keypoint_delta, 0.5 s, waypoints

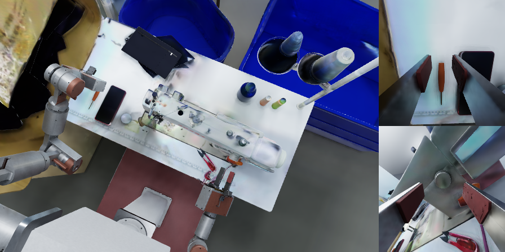R 144 1014 -49, 40 -1 91, 65 71 -28, 56. L -404 1076 340, 10 97 22, 91 0 -41, 30. Camera 1141, 0 99 13, 100 0 0

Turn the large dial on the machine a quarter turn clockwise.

done
